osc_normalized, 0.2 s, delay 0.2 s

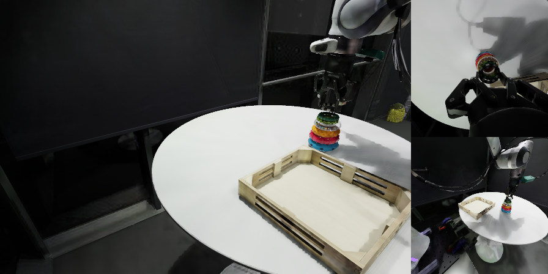R 693 -139 152, 1 -1 -100, -99 14 -1, 60. Camera 280 560 436, 77 -42 -47, -50 -86 -5

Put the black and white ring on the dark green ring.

[0.000, 0.000, 0.000, 0.000, 0.000, 0.000, 0.53]
